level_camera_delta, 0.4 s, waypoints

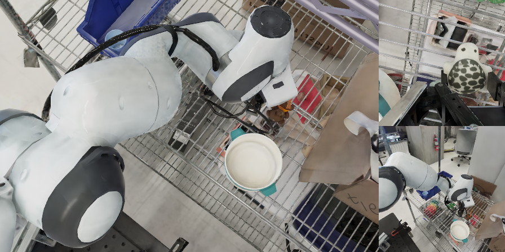R 164 1059 370, 8 100 -6, 38 2 92, 52. Camera 1075, 0 96 28, 100 0 0

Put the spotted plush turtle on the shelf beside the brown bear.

R501501501500499500459
